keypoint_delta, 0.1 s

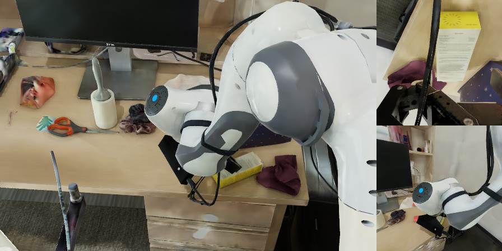R 110 866 742, 52 82 25, -44 0 90, 76. Camera 936, 0 71 70, 100 0 0

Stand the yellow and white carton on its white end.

R505507501502499496498499504
